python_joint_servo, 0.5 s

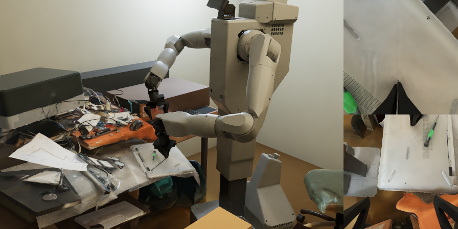R joints -57 -72 88 117 -30 -20 42, 405 -171 161, -2 59 -81, 100 5 0, 89. L joints 37 38 -68 -96 -24 3 79, 439 67 34, -20 -19 -96, -68 73 0, 2. Camera 993 1710 896, -31 -89 -34, -94 33 0
right.servo_j([-0.989, -1.254, 1.536, 2.044, -0.523, -0.354, 0.734])
right.gripper.move(0.089)
left.servo_j([0.652, 0.672, -1.195, -1.682, -0.425, 0.052, 1.372])
left.gripper.move(0.002)

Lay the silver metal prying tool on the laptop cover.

right.gripper.move(0.090)
left.servo_j([0.700, 0.696, -1.207, -1.740, -0.388, 0.092, 1.400])
left.gripper.move(0.000)
